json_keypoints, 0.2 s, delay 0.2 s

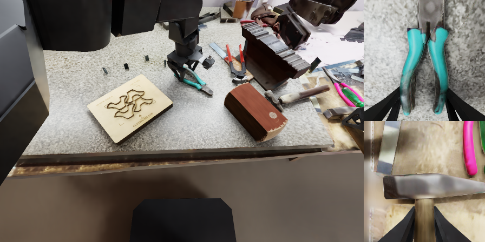R 464 -520 -6, 34 4 -94, 10 -100 -1, 25. L 652 0 13, -6 -8 -100, -75 66 -1, 59. Base. Camera 215 29 431, 50 -2 -86, -1 -100 2
{"right": {"points": [423.6, -525.4, 107.2, 462.1, -497.8, -5.3, 466.5, -542.6, -5.8]}, "left": {"points": [658.5, 9.5, 132.4, 622.1, 26.0, 12.5, 681.3, -26.4, 13.4]}, "base": [0.0, 0.0, 0.000]}

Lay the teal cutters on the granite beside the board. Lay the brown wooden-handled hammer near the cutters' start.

{"right": {"points": [423.5, -525.6, 120.3, 463.7, -501.8, 8.2, 467.4, -539.1, 7.8]}, "left": {"points": [656.6, 8.2, 134.7, 622.4, 22.2, 15.1, 675.7, -25.4, 15.6]}}
